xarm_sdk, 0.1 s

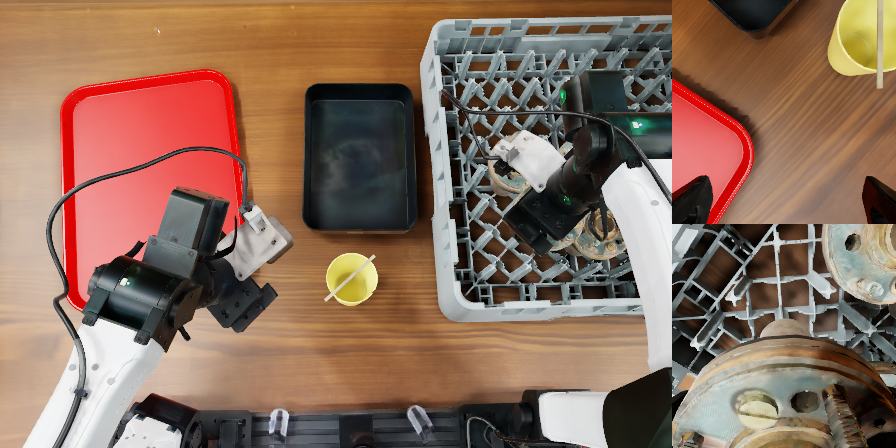R 278 -257 186, 5 -1 -100, 67 -74 4, 93. L 206 138 175, 26 -31 -91, -76 -65 1, 76. Camera 42 30 909, 30 -1 -95, -3 -100 0
right.set_servo_cartesian([278.3, -257.3, 186.1, 177.8, -1.6, 42.3])
right.set_gripper_position(832)
left.set_servo_cartesian([205.9, 138.0, 175.1, 179.5, -23.8, -49.3])
left.set_gripper_position(676)

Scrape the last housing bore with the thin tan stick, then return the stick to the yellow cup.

right.set_servo_cartesian([280.7, -257.4, 173.4, 179.5, 0.2, 42.3])
right.set_gripper_position(469)
left.set_servo_cartesian([206.0, 138.0, 175.0, 179.5, -23.8, -49.3])
left.set_gripper_position(680)
